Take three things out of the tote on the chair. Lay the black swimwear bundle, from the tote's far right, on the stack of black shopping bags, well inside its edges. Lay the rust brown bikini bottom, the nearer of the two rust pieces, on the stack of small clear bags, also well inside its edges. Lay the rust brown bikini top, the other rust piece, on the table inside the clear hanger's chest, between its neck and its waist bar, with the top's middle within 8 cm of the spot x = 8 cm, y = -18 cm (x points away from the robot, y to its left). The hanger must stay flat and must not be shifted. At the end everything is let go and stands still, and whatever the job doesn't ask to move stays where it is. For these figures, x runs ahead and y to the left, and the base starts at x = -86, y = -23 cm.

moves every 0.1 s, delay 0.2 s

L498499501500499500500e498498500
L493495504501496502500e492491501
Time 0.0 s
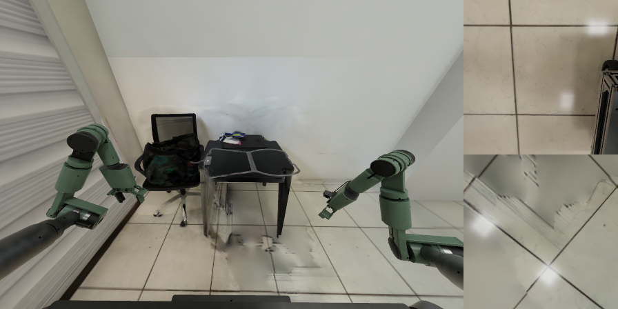C530 R615638355500596528575481564077e648622306 L390623351498600499600502499077e355599325 E500530

L486489508504493504500e483482500
L478483512506491505500e475474499
L470477513507487505500e469466496
L464473513508483506500e464459492
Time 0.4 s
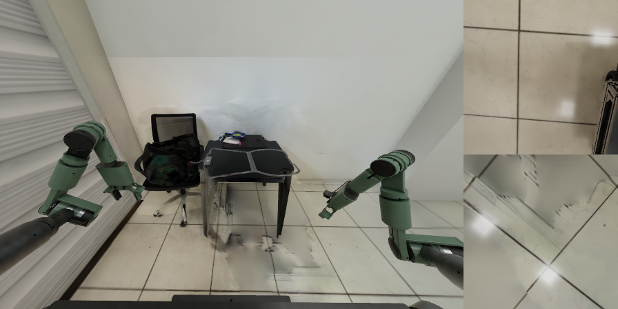C530 R615638355500596528575481564077e648622306 L385620354493600503600507507077e350594325 E500530

L458470511508481507500e461453487
L452468508509479507500e459449480
L447467504510476506500e458447471
L443467498511474505500e458447462
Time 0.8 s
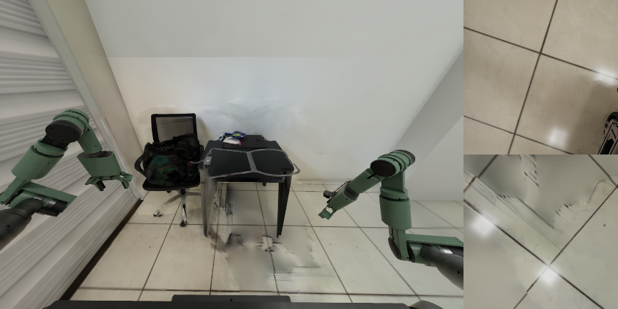C530 R615638355500596528575482564077e648622306 L369608359481597512593514533077e335576320 E500530

L441468492511472503500e461449454
L439471485511470502500e465453446
L439475478511468500500e469458440
L440480471511468498500e474465434
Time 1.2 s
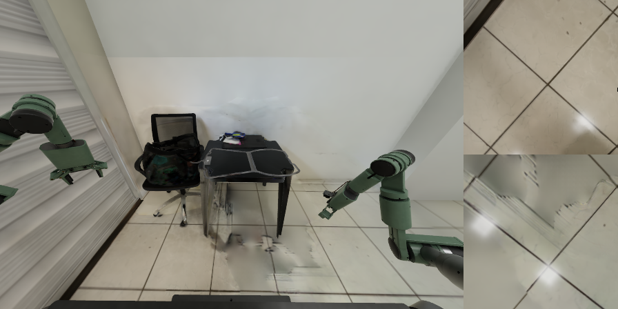C530 R615638355500596528575482564077e648622306 L344594357468593518571511570077e318554302 E500530

L443485466511468496500e480472431
L447491462511468495500e486480430
L453497460510469493500e491487432
L460502460510471492500e496494435
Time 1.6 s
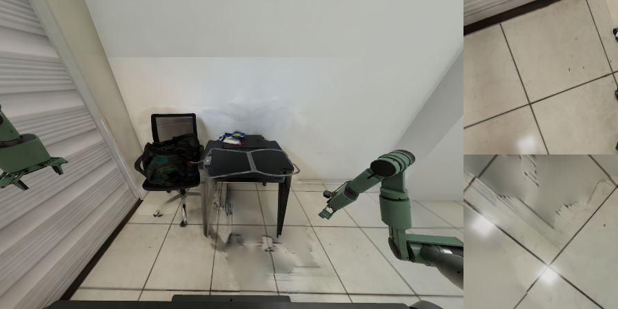C530 R615638355500596528575482564077e648622306 L319586343463591516530495595077e308540275 E500530

L465506461509473492500e500499440
L472509464508476492500e502503447
L479510469507479492500e504506455
L485510475506483493500e505507464
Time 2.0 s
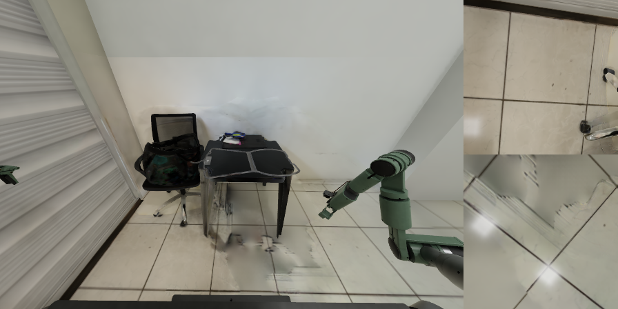C530 R615638355500596528575482564077e648622306 L303588326467593514487480597077e306537248 E500530

L490508482505488495500e504506473
L494505490503493497500e503504484
L498502497501497498500e501501495
hold
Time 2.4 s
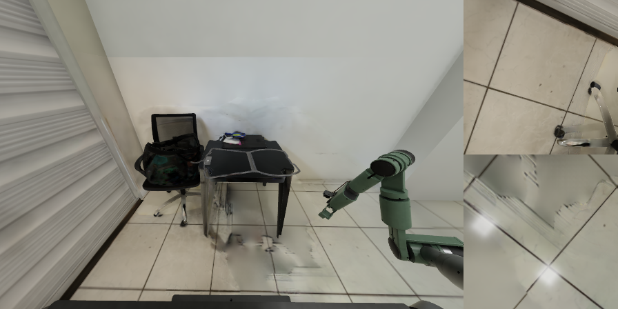C530 R615638355500596528575482564077e648622306 L297591316471595515464475590077e308539234 E500530

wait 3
B505500495
B510501490
B515501485
B518501483
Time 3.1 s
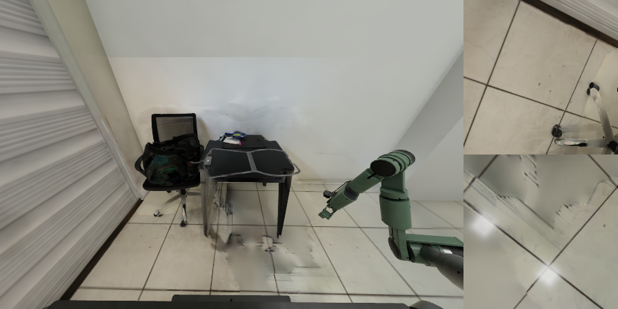C530 R616638355500596528575482564077e648622306 L296592316472595515463475589077e308539234 E500530

B519501481
B519501481
B519502481
B519502480
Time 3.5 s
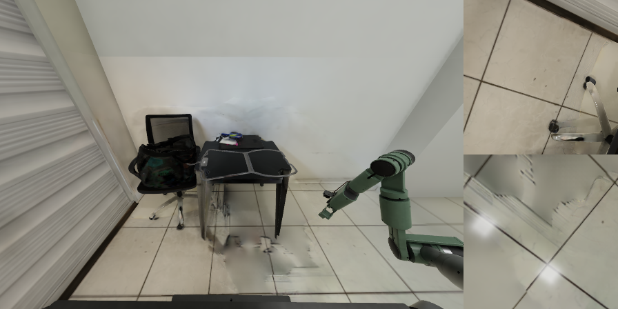C530 R616634351500596528575482563077e649617302 L297587314472595515463475590077e308535232 E500530

B519502480
B519502480
B519501480
B519501481
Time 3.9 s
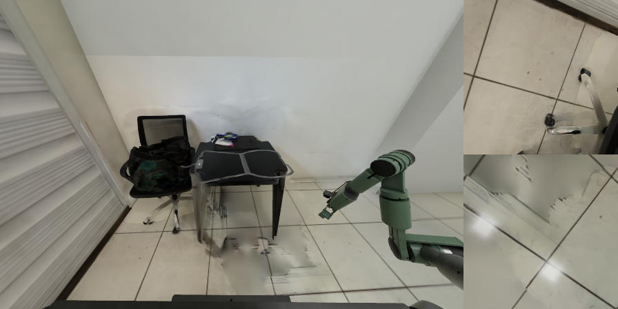C530 R612638350500596528576482563077e644622301 L292592317473595515464475590077e302540234 E500530

B519501481
B519501481
B519501480
B520501480
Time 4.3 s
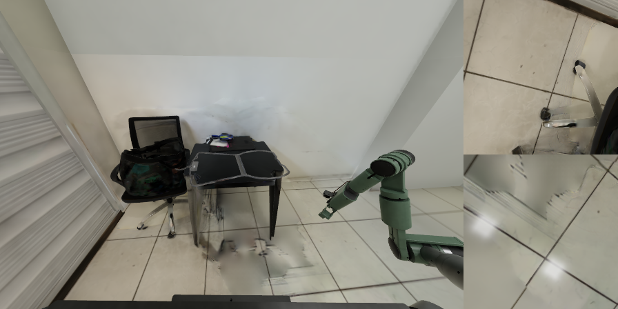C530 R617638355500596528576482563077e648622306 L297592322473595515464475590077e307540239 E500530

B520500480
B520500480
B520500480
B519500481
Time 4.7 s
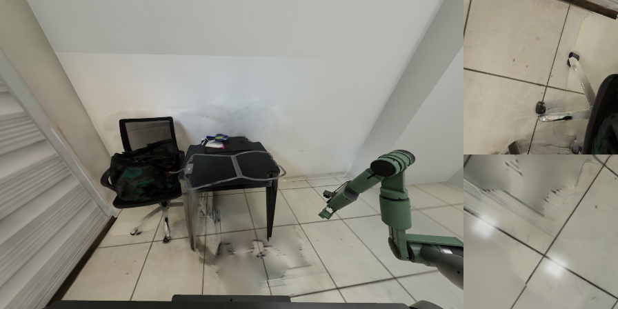C530 R613637354500596528576482563077e645620305 L293590320472595515464475590077e304538237 E500530

B519500481
B519500481
B519500481
B519500480
